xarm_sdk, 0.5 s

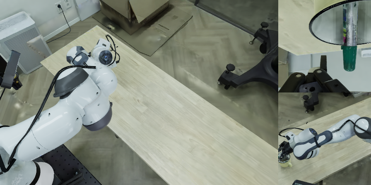R 655 364 115, 27 73 -63, -94 35 0, 64. Camera 196 -411 1038, 39 34 -86, 65 -76 0
arm.set_servo_cartesian([654.7, 363.6, 114.9, 179.9, 50.6, -110.4])
arm.set_gripper_position(613)

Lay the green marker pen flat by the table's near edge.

arm.set_servo_cartesian([654.8, 363.4, 114.9, 179.8, 50.7, -110.5])
arm.set_gripper_position(89)
